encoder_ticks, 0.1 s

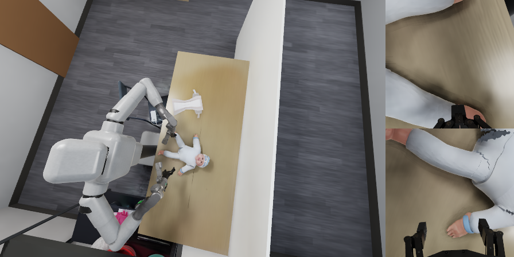R joints 47 56 -66 -121 -8 29 67, 309 -95 175, 5 36 -93, 88 43 22, 72. L joints -39 68 72 -115 -2 23 -60, 257 188 81, -11 -33 -94, -96 29 1, 0. Camera 474 131 1166, -3 15 -99, 99 16 0
2579,2684,1298,673,1958,2377,2813,72,1604,2820,2865,737,2026,2304,1361,0

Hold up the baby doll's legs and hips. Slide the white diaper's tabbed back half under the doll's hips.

2617,2668,1256,673,1956,2371,2818,72,1590,2836,2853,718,2015,2311,1344,0
